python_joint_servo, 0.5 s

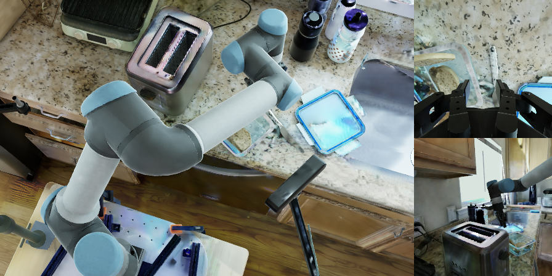R joints -211 -56 78 -104 -100 -77, 617 -270 129, -21 -8 -97, 71 -70 -10, 38. Camera -42 -302 1508, 32 10 -94, 31 -95 0
arm.servo_j([-3.689, -0.973, 1.354, -1.811, -1.751, -1.340])
arm.gripper.move(0.038)

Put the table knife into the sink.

arm.servo_j([-3.659, -0.885, 1.271, -1.788, -1.803, -1.423])
arm.gripper.move(0.028)
